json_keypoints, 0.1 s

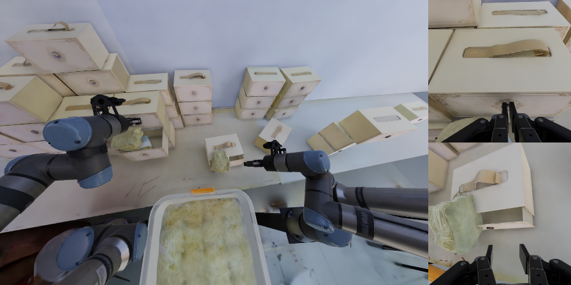R 299 -207 168, 28 48 -83, 15 -88 -46, 42. L 480 361 326, 72 7 -69, 10 -99 0, 7. Camera 89 17 785, 49 -6 -87, -5 -100 4
{"right": {"points": [265.6, -264.2, 267.8, 294.5, -179.5, 182.1, 303.7, -233.7, 153.9]}, "left": {"points": [393.9, 353.1, 409.0, 481.3, 348.0, 325.9, 478.6, 375.0, 325.8]}}

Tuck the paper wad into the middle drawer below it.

{"right": {"points": [265.7, -264.4, 267.8, 294.6, -179.5, 182.2, 303.8, -234.0, 153.8]}, "left": {"points": [377.3, 356.7, 410.9, 463.2, 330.4, 324.3, 456.3, 398.9, 324.0]}}
